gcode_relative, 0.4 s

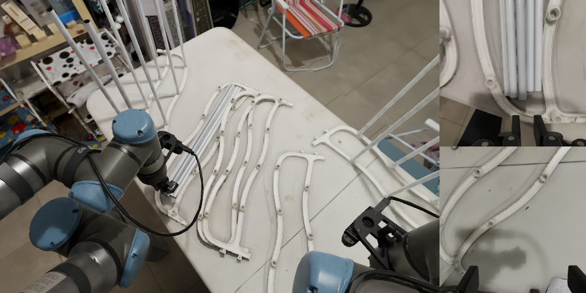R 448 -192 200, -8 -9 -99, 100 -3 -8, 87. L 223 277 90, -8 -4 -100, 39 -92 0, 17. Camera 235 -2 774, 28 36 -89, 78 -63 -1

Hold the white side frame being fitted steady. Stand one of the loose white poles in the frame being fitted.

T1 G91 G1 X-50.9 Y68.3 Z-75.2 A-1.4 B-1.7 C25.4 S87.3
T2 G91 G1 X-6.5 Y1.1 Z-23.3 A-0.4 B1.0 C0.7 S17.5
